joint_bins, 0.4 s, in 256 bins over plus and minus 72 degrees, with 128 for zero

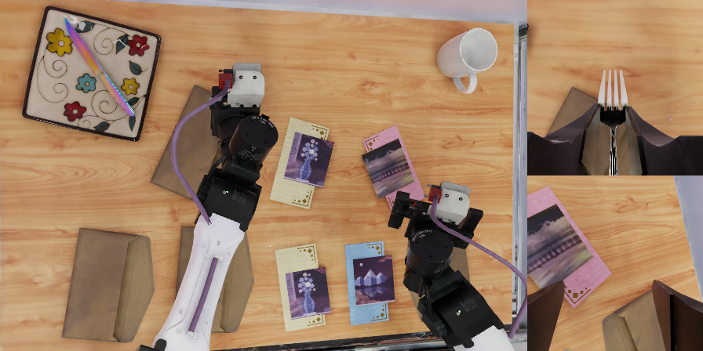R joints 26 89 58 -15 46 6, 379 -255 138, 73 -45 -51, -21 -87 45, 86. L joints -22 128 98 -4 -20 -13, 574 125 96, 84 3 -54, 4 -100 1, 25. Camera 448 204 857, -2 -18 -98, 1 -98 18

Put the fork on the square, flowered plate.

128 128 128 128 128 128 255 147 135 139 122 127 127 0
